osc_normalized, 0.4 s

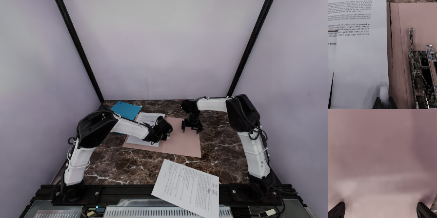R 364 -176 14, 1 0 -100, -14 -99 0, 85. L 349 31 22, 70 -9 -71, -14 -99 -1, 8. Camera -165 3 675, 76 0 -65, 0 -100 -1

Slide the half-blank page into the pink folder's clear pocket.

[0.000, 0.000, 0.000, 0.000, 0.000, 0.000, -0.77, -0.066, 0.010, 0.001, 0.012, 0.064, 0.011, 1.00]
